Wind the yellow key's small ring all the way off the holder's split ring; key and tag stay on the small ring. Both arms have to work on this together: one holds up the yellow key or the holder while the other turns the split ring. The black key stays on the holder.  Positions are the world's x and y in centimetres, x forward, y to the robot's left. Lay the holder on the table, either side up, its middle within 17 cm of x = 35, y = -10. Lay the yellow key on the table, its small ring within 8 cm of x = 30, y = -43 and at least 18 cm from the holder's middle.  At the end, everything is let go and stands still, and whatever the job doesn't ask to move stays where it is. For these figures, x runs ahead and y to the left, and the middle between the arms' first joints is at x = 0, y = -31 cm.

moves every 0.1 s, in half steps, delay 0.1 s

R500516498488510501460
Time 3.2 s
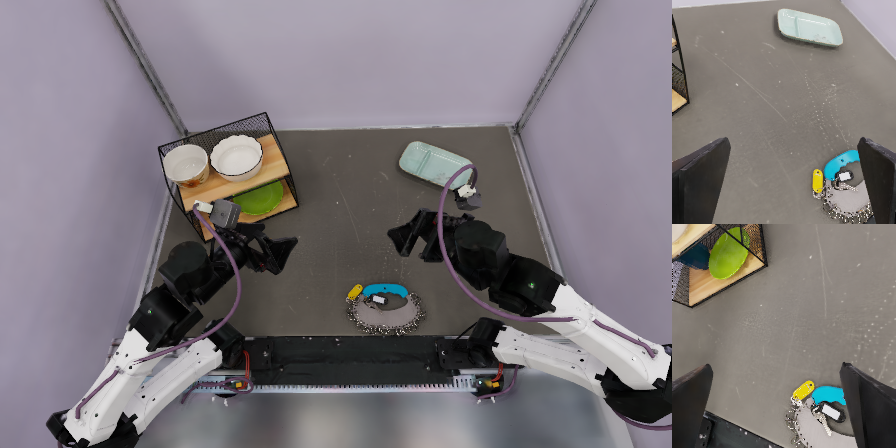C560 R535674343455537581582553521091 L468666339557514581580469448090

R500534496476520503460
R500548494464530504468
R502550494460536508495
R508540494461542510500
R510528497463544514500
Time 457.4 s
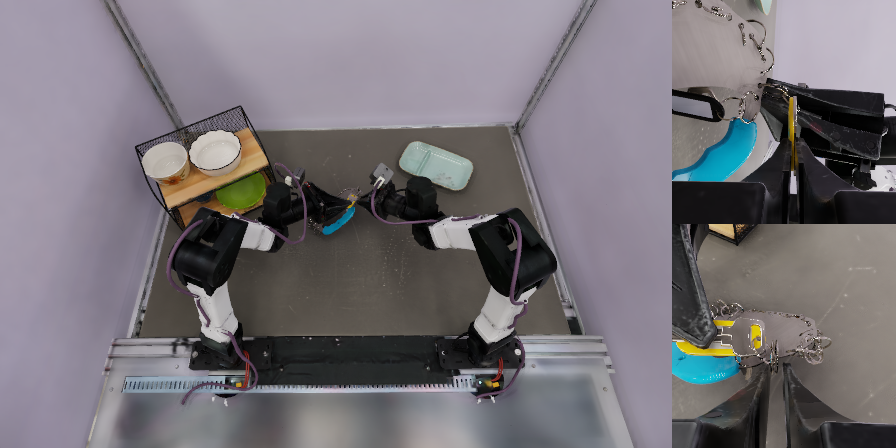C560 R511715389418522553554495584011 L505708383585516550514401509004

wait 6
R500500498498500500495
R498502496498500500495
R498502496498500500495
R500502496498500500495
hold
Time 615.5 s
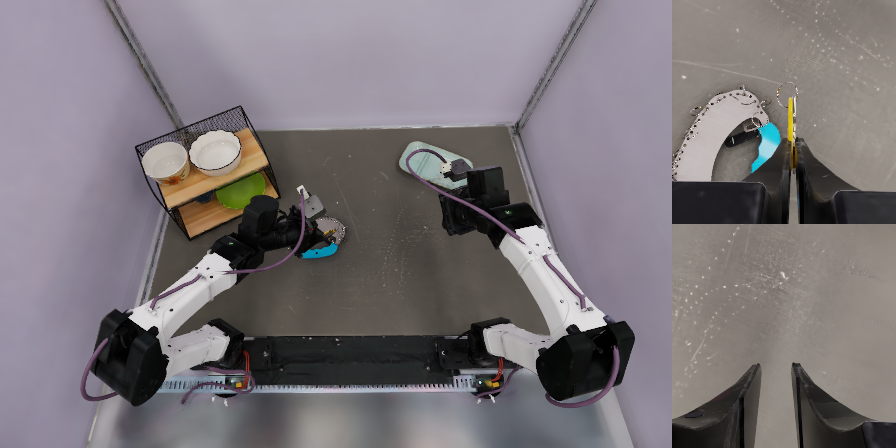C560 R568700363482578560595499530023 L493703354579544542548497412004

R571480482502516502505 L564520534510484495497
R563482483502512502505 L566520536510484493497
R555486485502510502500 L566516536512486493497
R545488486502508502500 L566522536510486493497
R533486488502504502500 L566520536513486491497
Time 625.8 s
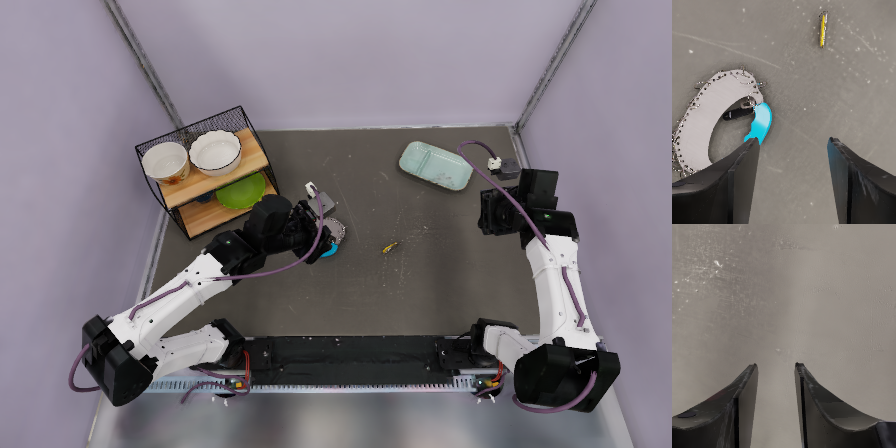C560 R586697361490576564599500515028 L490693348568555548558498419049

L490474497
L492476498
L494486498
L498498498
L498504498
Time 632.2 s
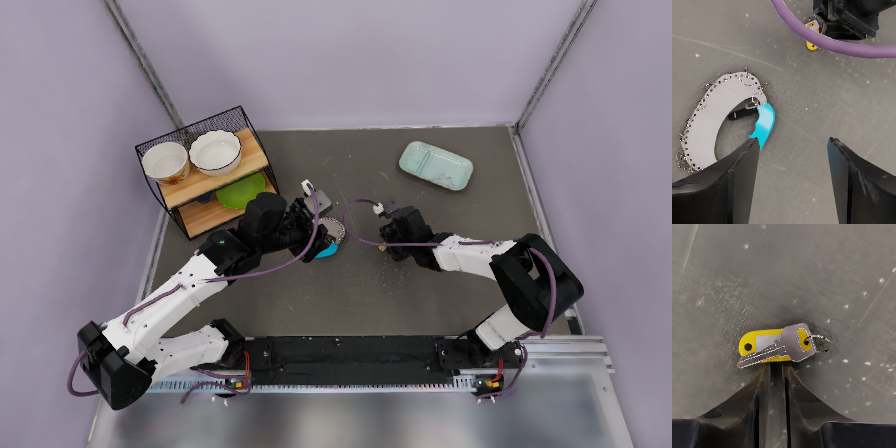C560 R533740364466576554584500554011 L489690348569554548557500418049

R514398495500516500509
R523374491502520504509
R547374487500522504513
R571386478496524500507
R602396474492526498511
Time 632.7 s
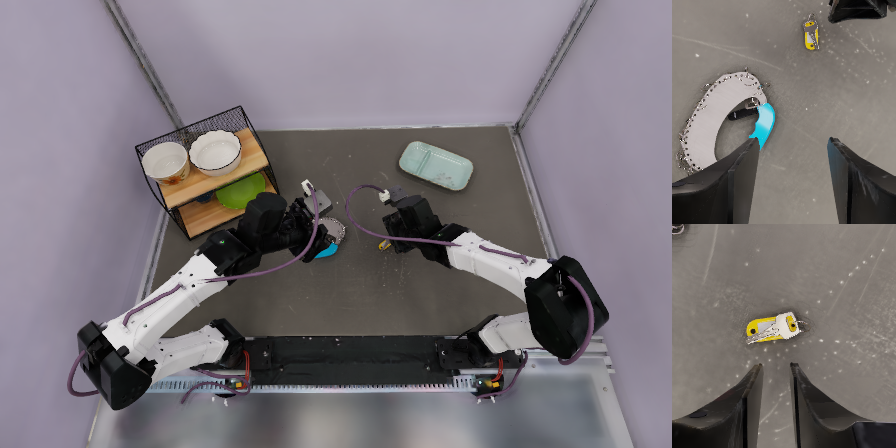C560 R535722364468574559588499548023 L489690348569554548557500418049

R625400477492526498507
R615418478492522498510
R589440477490512497505
R557462475490502497500
R541474478490498499500
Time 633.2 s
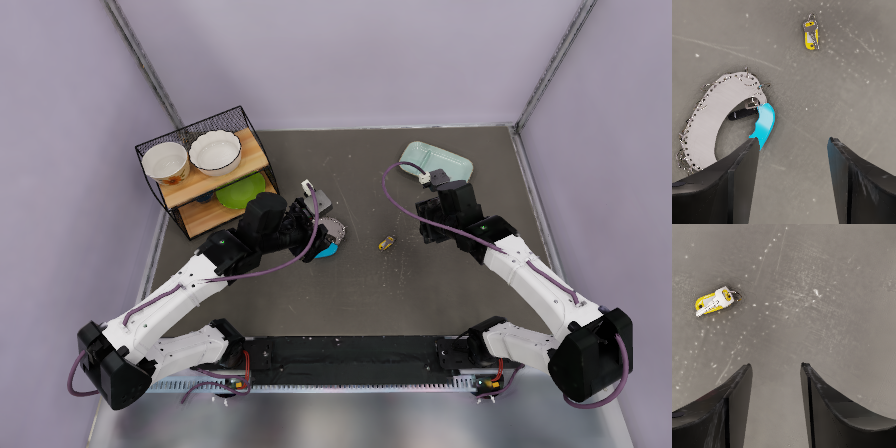C560 R556706362480575563594498533036 L489690348569554548557500418049

R533472482494498502500
R525464487
R518462493
R514464495502498504500
R514466495
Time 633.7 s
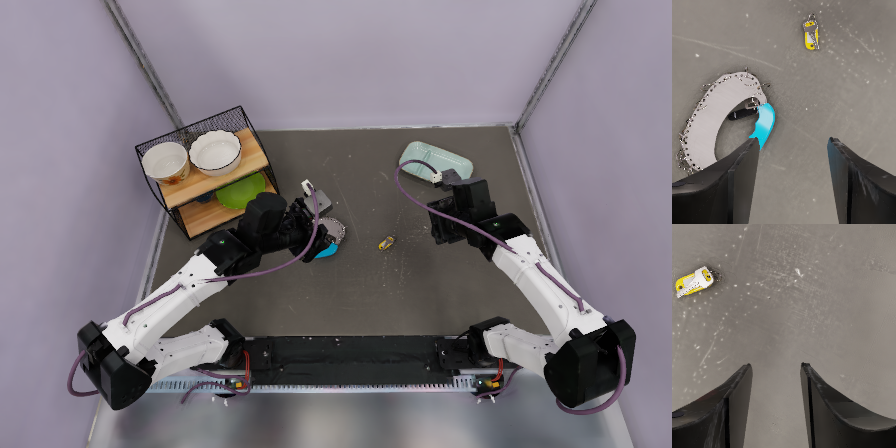C560 R561706361481577561595498532036 L489690348569554548557500418049

R514466495
R516464495504500504500
R512466495
R506468496
R502470496
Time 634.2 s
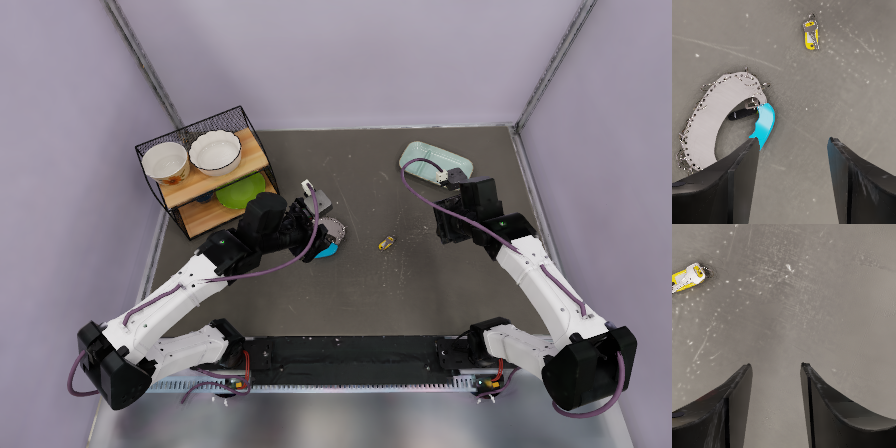C560 R563704360482577561595498531036 L489690348569554548557500418049

R500472498
R500472498
R500474498
R500476500
R500486498
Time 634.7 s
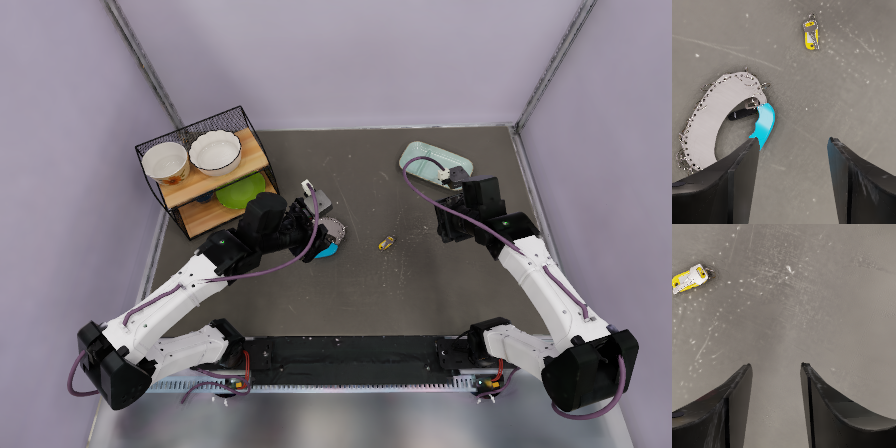C560 R563702360481576562595499532036 L489690348569554548557500418049

R500496498
hold
hold
hold
hold
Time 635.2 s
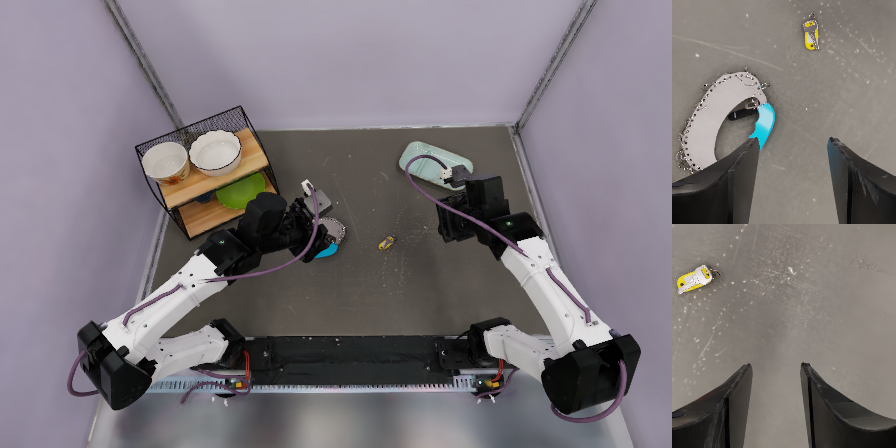C560 R563701360479576562595500532036 L489690348569554548557500418049

hold
L498502502504486500500
L496504506508474498500
L485514519510462497500
L472526531512456495500
L455542552512454495500
L448546563512454495500
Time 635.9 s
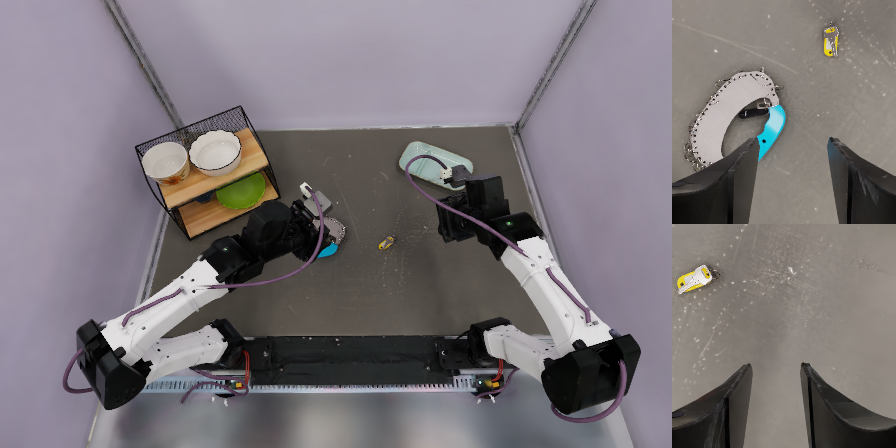C560 R563701360479576562595500532036 L488692351561551560569503427049

L452540563512462495500
L450538567512464495500
L452540567512468495500
L450552571512468495500
L465542550508478496500
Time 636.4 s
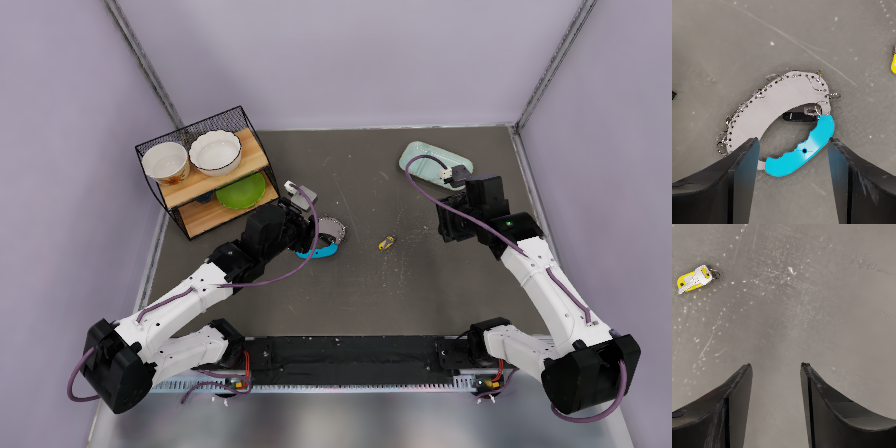C560 R563701360479576562595500532036 L479699362546546576583506445049

L467538550510478495494
L465534554512476495494
L459542558512472495495
L453552561512468495500
L452548563514466495500
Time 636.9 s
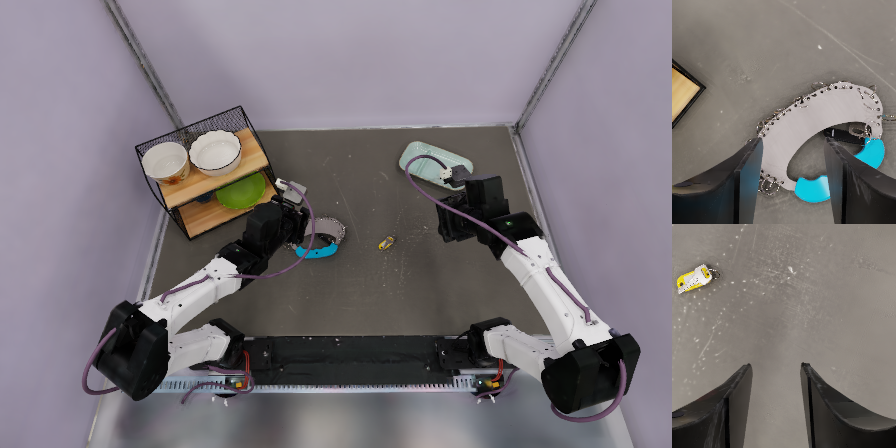C560 R563701360479576561595500532036 L472708373535543584591508459044

L461534554516470493500
L461530556518466493495
L461528558521462491495
L457534562521456491494
L455536558518454493500
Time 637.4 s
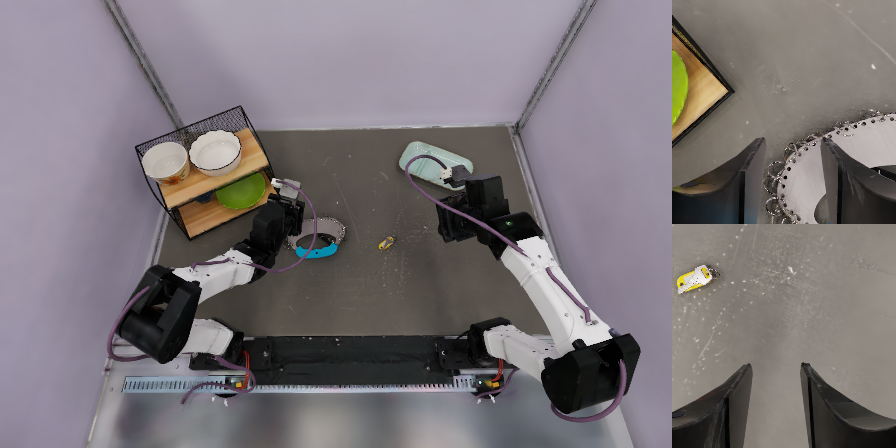C560 R563701360479576561595500532036 L466717384519537591597509477039

L462520538516462493500
L464506534518464493500
L468498532521466491500
L472502533518468493500
L479500525514474493500
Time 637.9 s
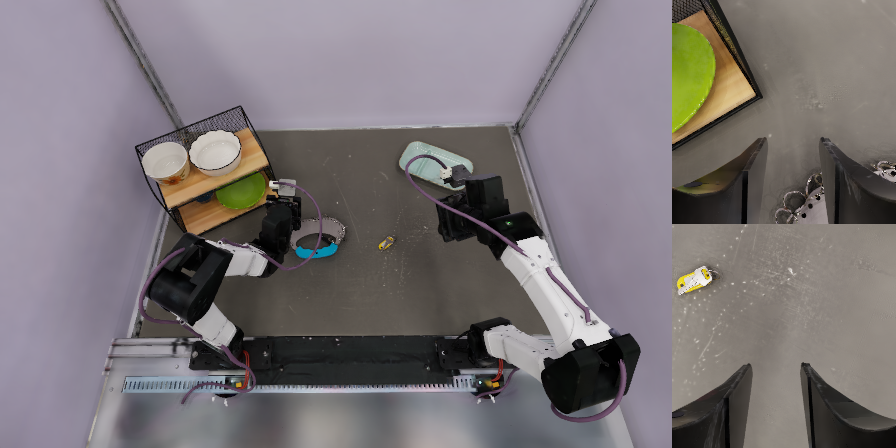C560 R563701360479576562595500532036 L461724391500531595600509497037

L485492523514474493500
L489488519516476493500
L489496517514474493500
L487502513510474495500
L491502512512468495495
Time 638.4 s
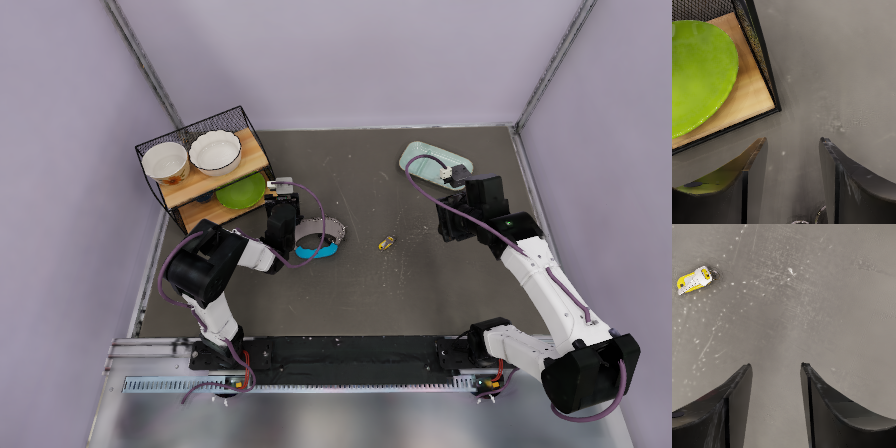C560 R563701360479576562595500532036 L457726396486525596599507513037

L493498512516462495495
L494500506518456495500
L488500497516452495500
L486494493514462495500
L484492493510474495500
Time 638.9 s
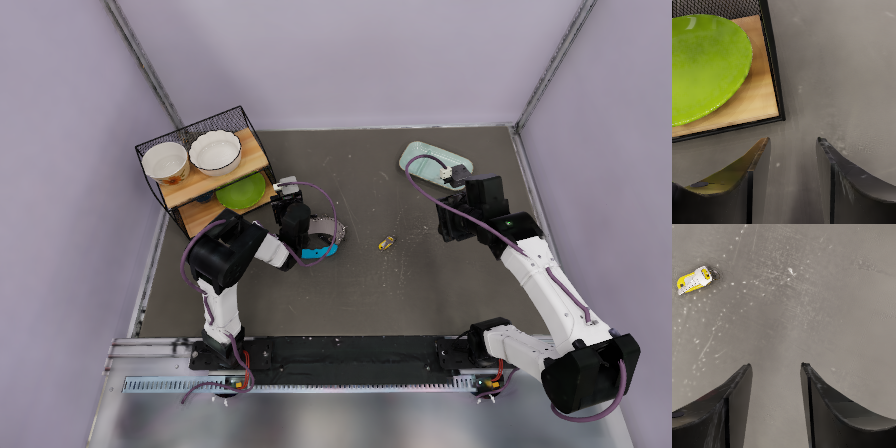C560 R563701360479576562595500532036 L458727399467518593594504533033

L486496491506484496500
L490502491502492498500
L494504492
L498506492
L498506494
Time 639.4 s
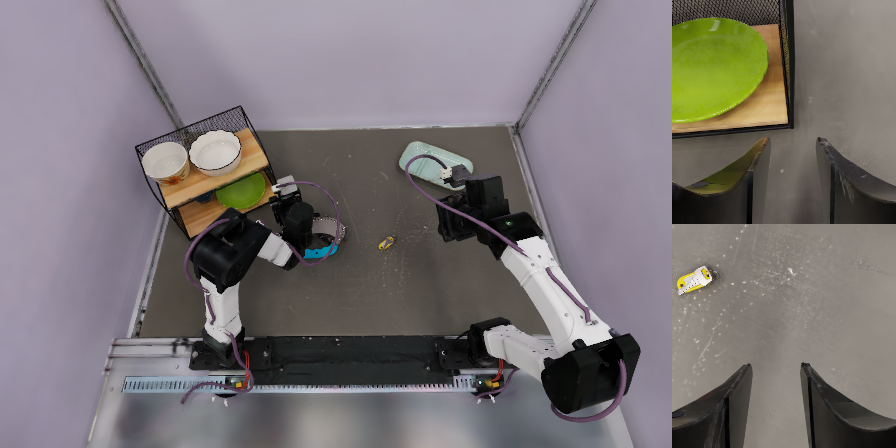C560 R563701360479576562595500532036 L456725399460514590591501540033

L498506494
L500506494
L500506494
L500508496
L498508496
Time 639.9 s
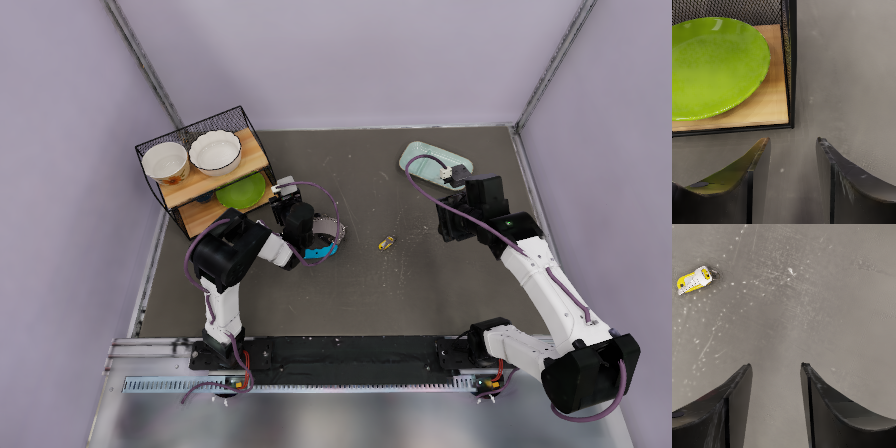C560 R563701360479576562595500532036 L456725398459514590591500541033

L496506496
L496506496
L498504498
hold
hold
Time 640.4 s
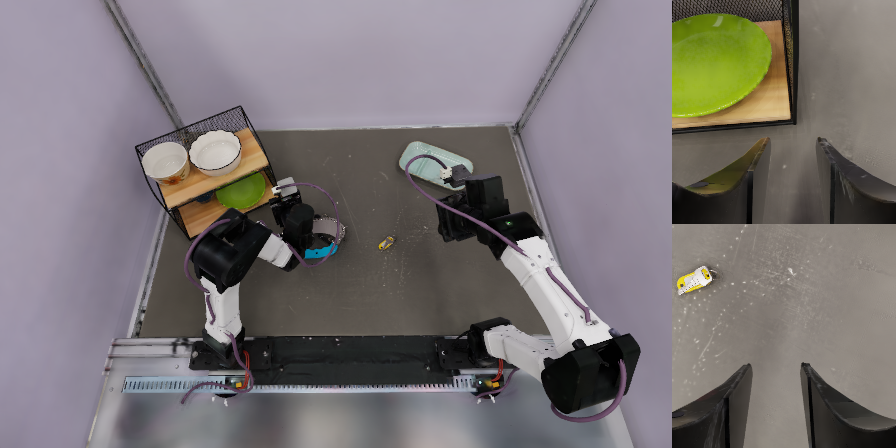C560 R563701360479576562595500532036 L456726398459515590591501541033

hold
L491500522
L482500541
L486498541
L483492553502500500493
L487488551502502500493
L489488551502502500495
L490490540
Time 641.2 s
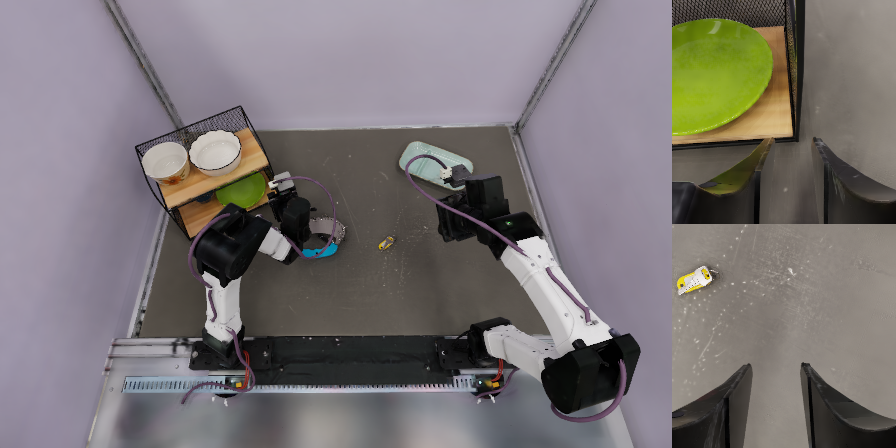C560 R563701360479576562595500532036 L453727404458515590591500542027

L492490536500504502495
L494492532500504502495
L492492534
L490492534
L492492528
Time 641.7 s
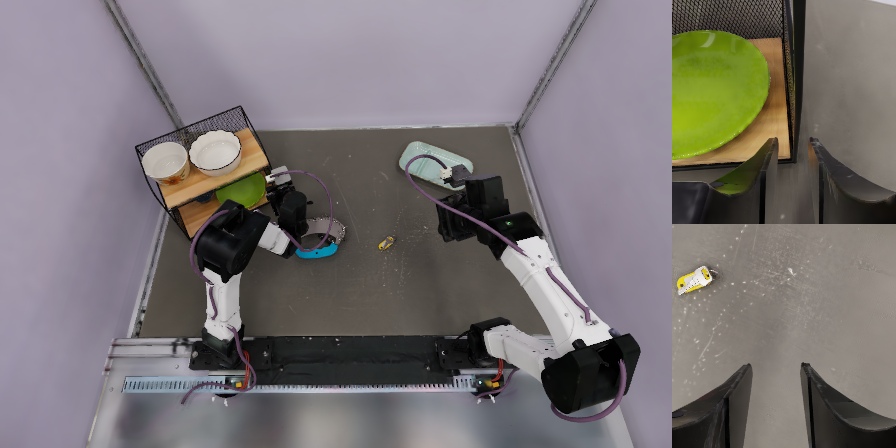C560 R563701360479576562595499532036 L451727408459515590591500542022

L492492528498502504494
L492492530498502504494
L492492528498502504495
L493494522498502502483
L495494516498502502483
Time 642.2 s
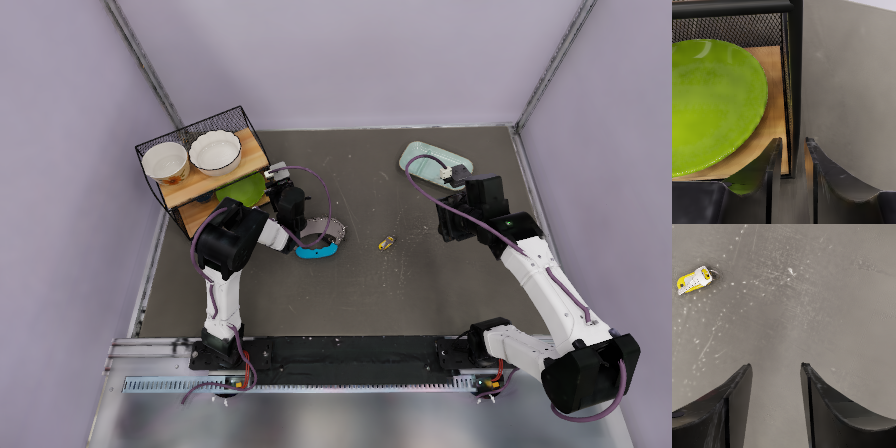C560 R563701360479576562595499532036 L450726411459515590591500542013

L497494514500502502491
L495494512
L495494512
L495494512
L495494512
L497494510
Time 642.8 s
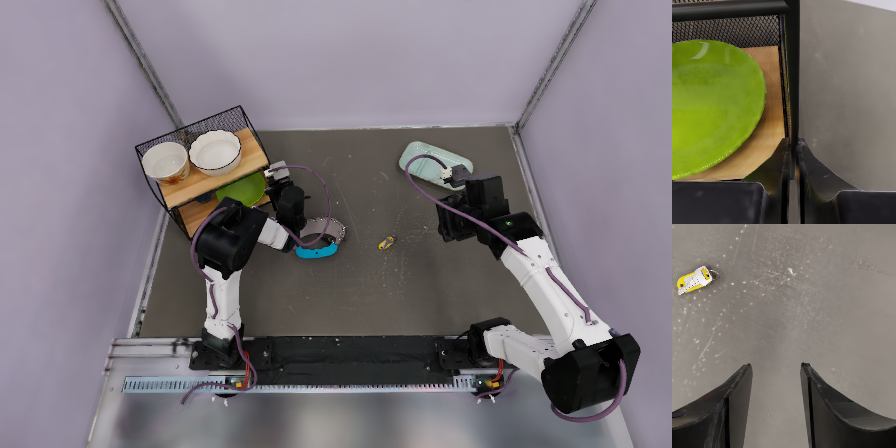C560 R563701360479576562595499532036 L450727412459515590591500541004

L498494506
L498494502
L498494500
L498494500
L498494500
L498494500
L498494500
L498496500
L498496500
L498496500
L498496500
L500496500
L500496500
L500496500
L500496500
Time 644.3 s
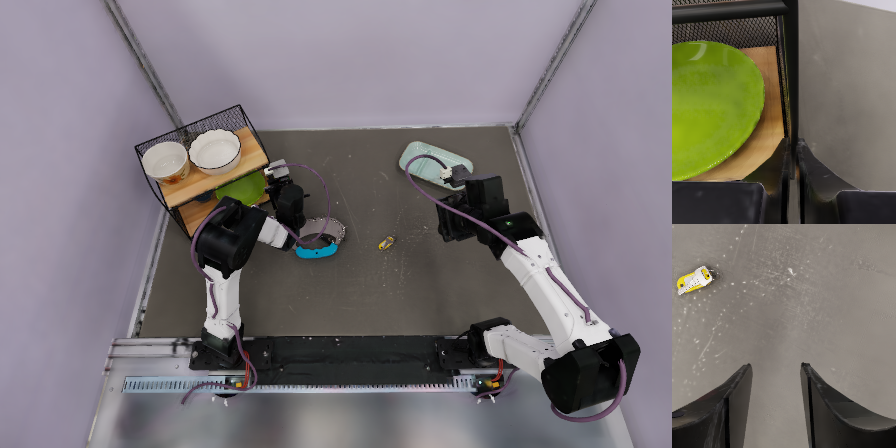C560 R563701360479576562595499532036 L450727413460516590591500541004

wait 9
L502496498
L508496496
L512496493
L521496489
L531496484
L535496480
L541496476
L548496473
L554496473
L556496473
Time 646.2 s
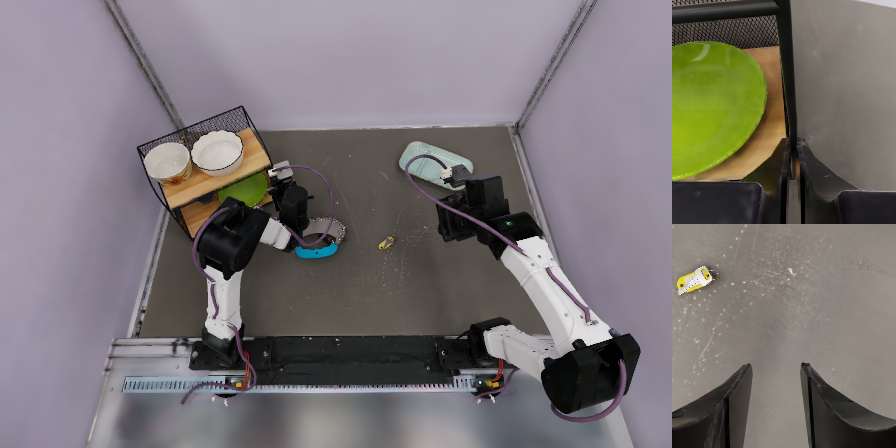C560 R563701360479576562595499532036 L452727411459515590591503542005

L553496475
L545496480
L543496482502500494496
L541496482502500494496
L543496482502500494496
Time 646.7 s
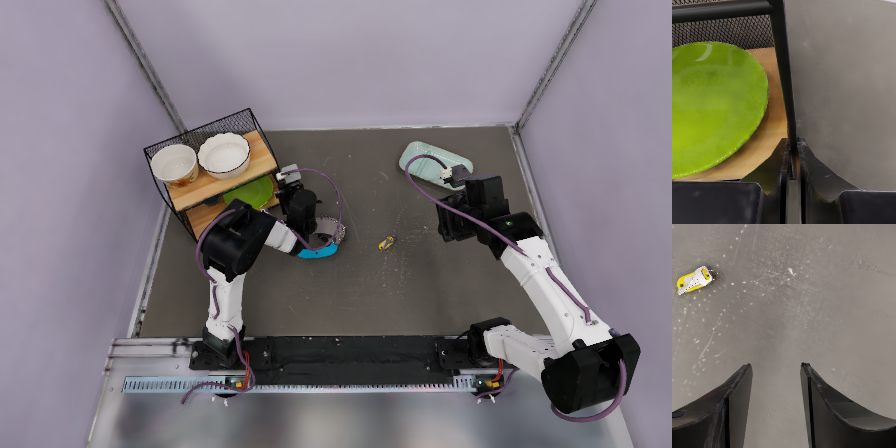C560 R563701360479576562595499532036 L456727408458515590591504542005

L541496484502502492496
L543496484502502492495
L543496484502502492495
L541496486502502492495
L539496488502502492495
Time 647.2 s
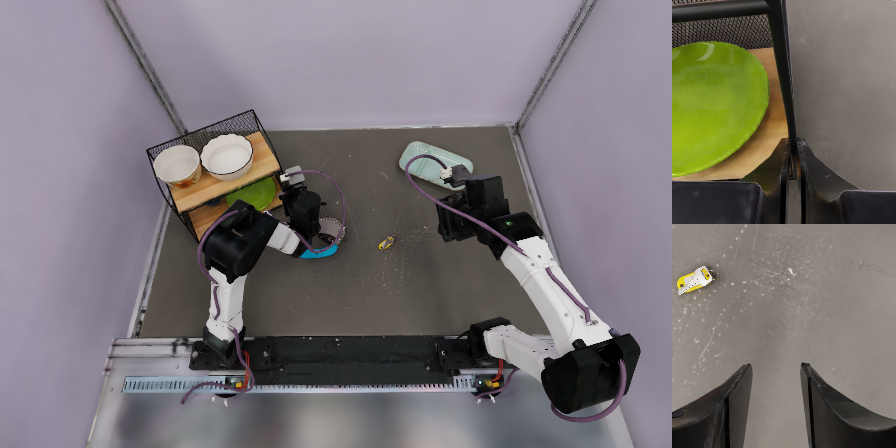C560 R563701360479576562595499532036 L459727407458515589591505542005

L537496490502502492495
L534496492502502492495
L532496492502502492495
L532496492502502492495
L530496494502502492495
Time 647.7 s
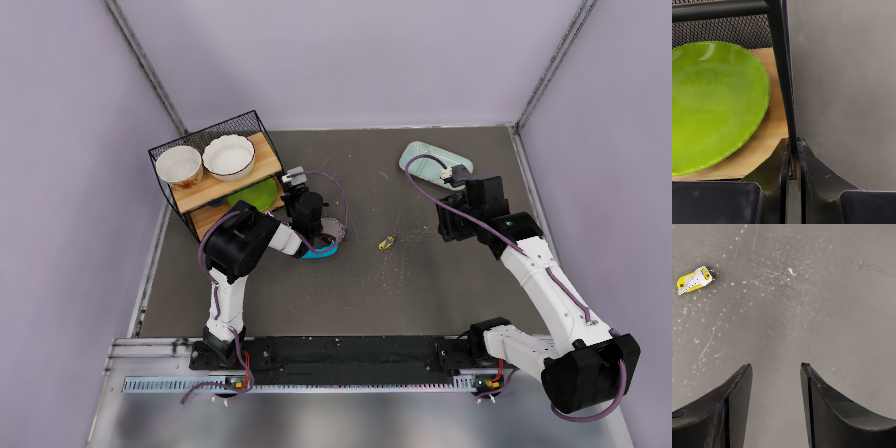C560 R563701360479576562595499532036 L460727406457515589590505542006

L522496497502502492495
L512496501502502492495
L506496502502502494495
L502496504502502494496
L502496502
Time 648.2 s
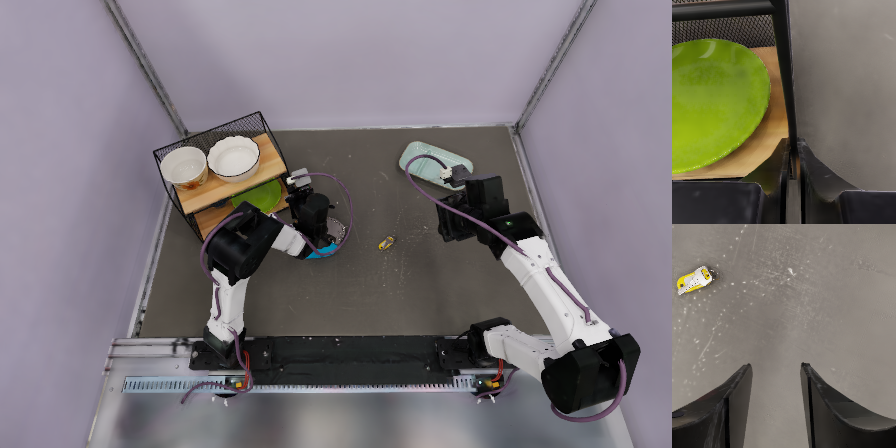C560 R563701360479576562595499532036 L463727405457515589590503543005

L502496502
L502496502
L502496502
L502496502
L502498502
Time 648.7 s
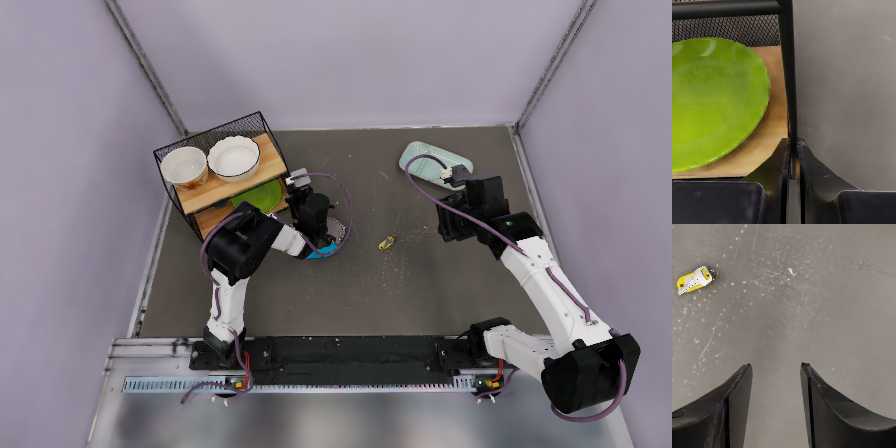C560 R563701360479576562595499532036 L463727405457515589590502543005

L504498500
L506500500
L508502500
L508502500500502500514
L508500500500502500510
L508502500500502500509
L498508498
L498510498
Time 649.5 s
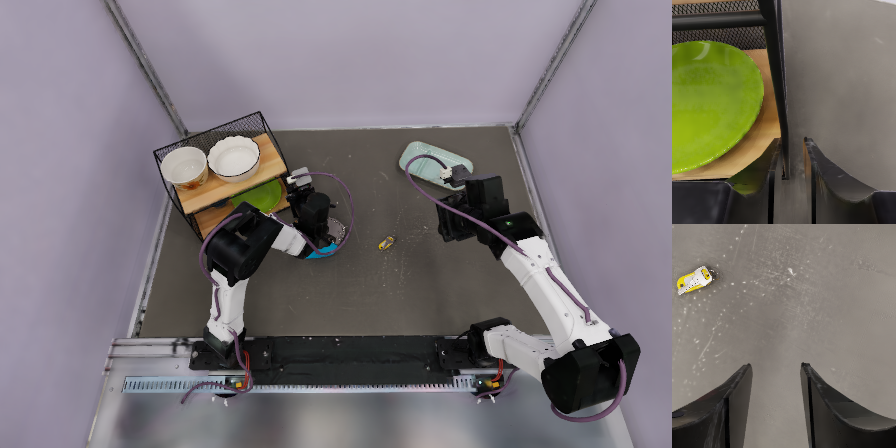C560 R563701360479576562595499532036 L464725405459515590591501542015

L498510498
L498508498500498502511
L498508498500498502511
L496510498500498502508
L488514495
L488514497
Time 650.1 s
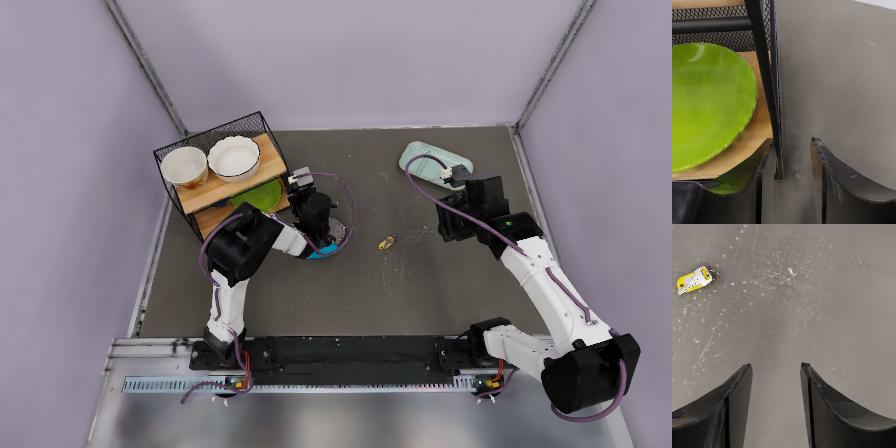C560 R563701360479576562595499532036 L466725405460514590591500541025

L488516495
L492516494
L495516490
L503514474
L508512456
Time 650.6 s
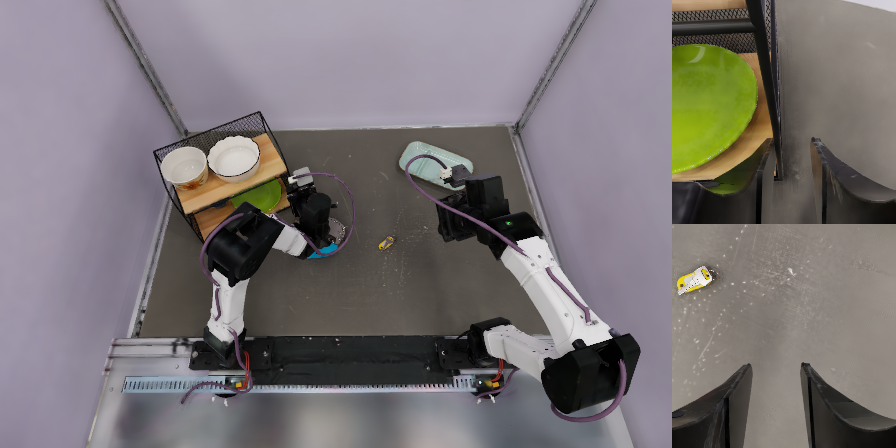C560 R563701360479576562595499532036 L466724405459514590591499541025

L520508431490508501506
L527496415484516501506
L516484435488512497500
L515472439484518495500
L522482433478526499500
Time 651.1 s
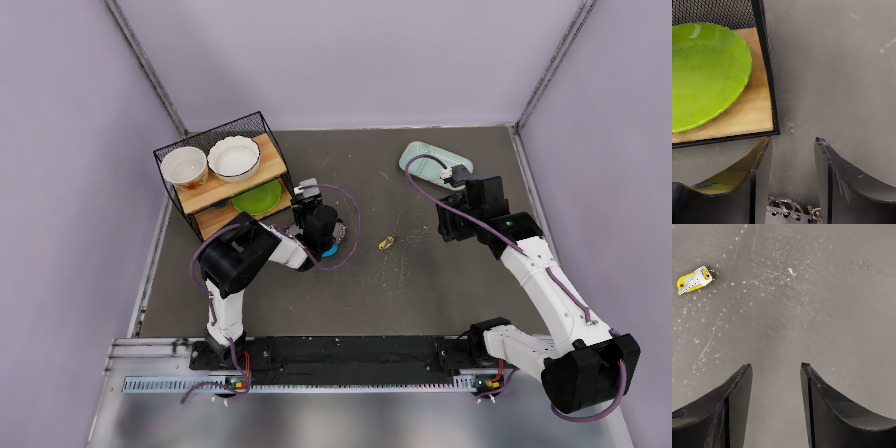C560 R563701360479576562595499532036 L472722395468517593595499533031

L513502437474522503500
L524490429472528502507
L526482423468532504507
L529468411464538506508
L533452404462542504500
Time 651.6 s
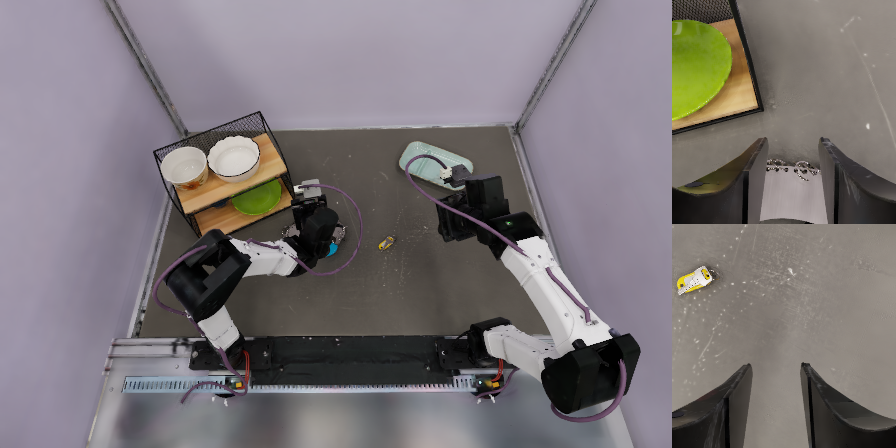C560 R563701360479576562595499532036 L479714384486527595599500514038

L531444406460542506506
L535438410458542508500
L528444419461538510505
L520456425463532510500
L503486440469522512500
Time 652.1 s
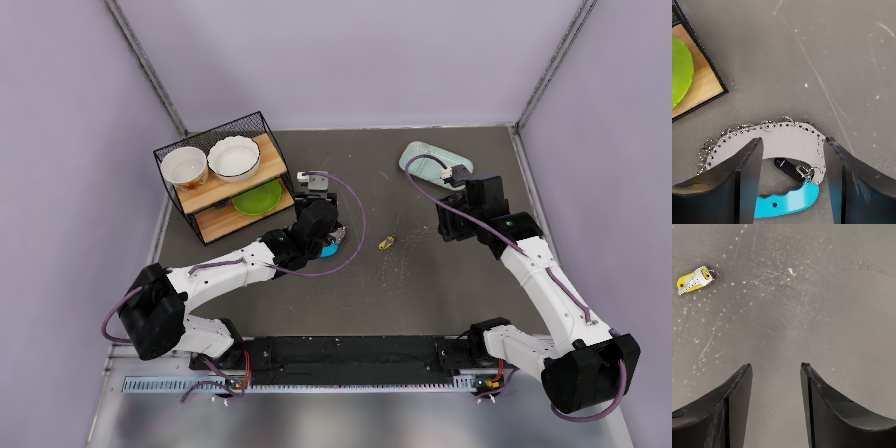C560 R563701360479576562595499532036 L488697373509539592600497491044

L495504454475514513500
L488516467481508511500
L487512475488502507500
L489502483492500504500
L491496487
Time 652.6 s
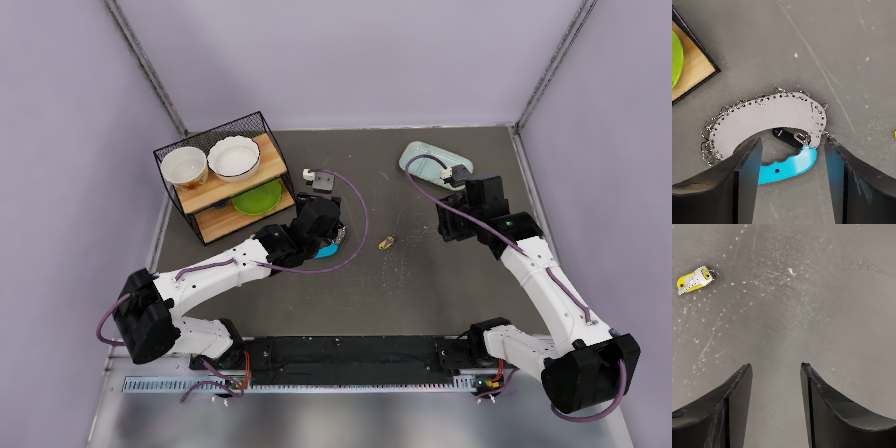C560 R563701360479576562595499532036 L488697367514549586599501483045

L493494490
L492492492
L494492494
L496494496
L498496498
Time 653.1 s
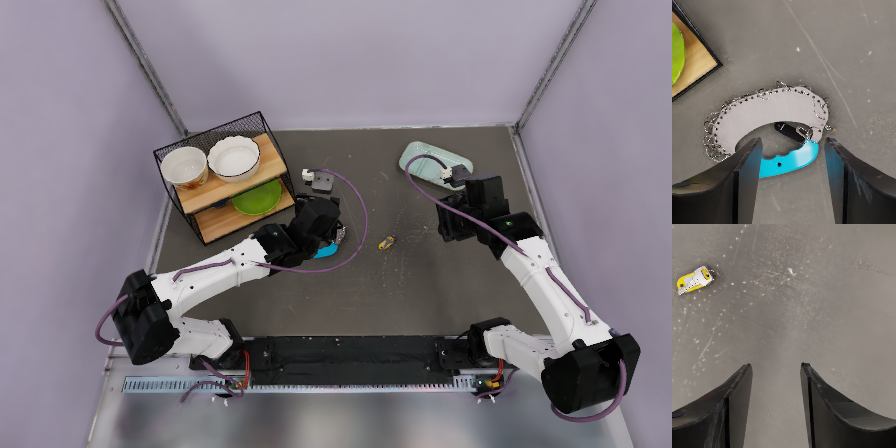C560 R563701360479576562595499532036 L488696366514551585599502483045

L498502498
hold
hold
hold
hold
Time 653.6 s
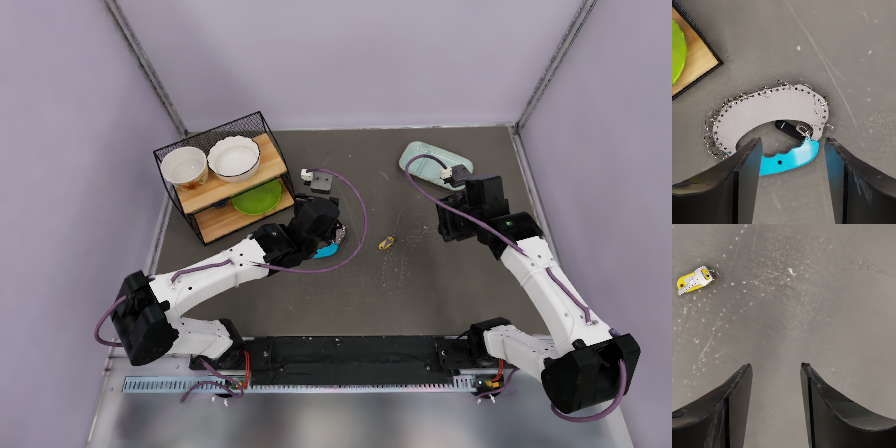C560 R563701360479576562595499532036 L487696366513551585599501484045

hold
hold
hold
hold
hold
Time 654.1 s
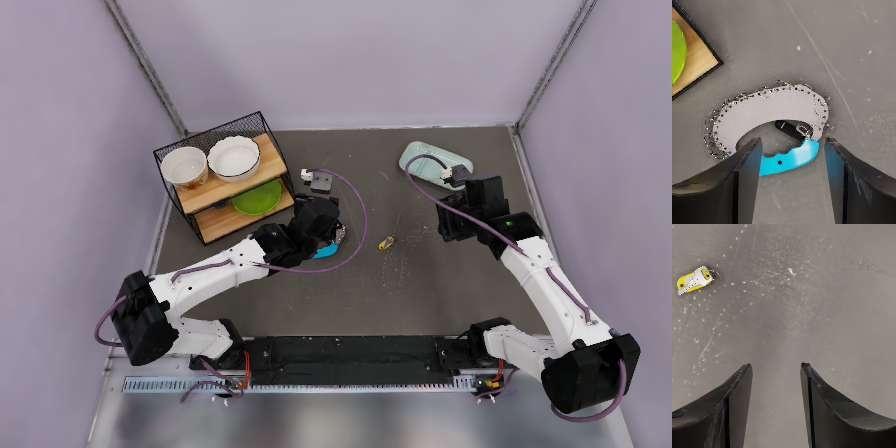C560 R563701360479576562595499532036 L487696366513551585599501484045

hold
hold
hold
hold
hold
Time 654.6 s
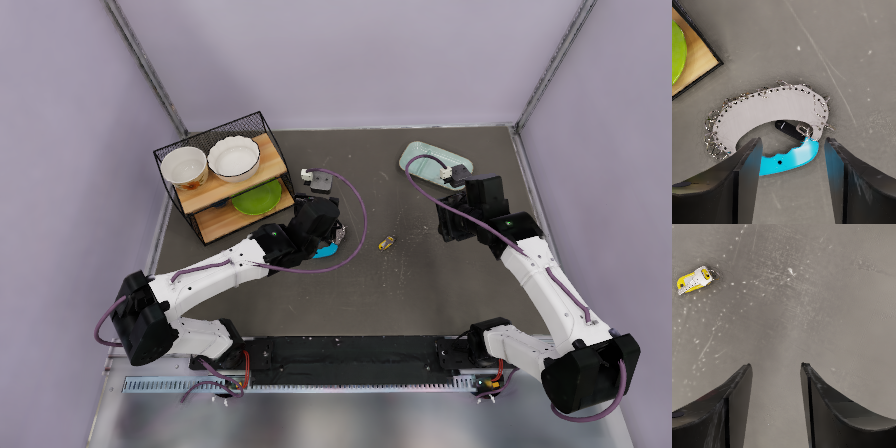C560 R563701360479576562595499532036 L487696366513551585599501484045

done
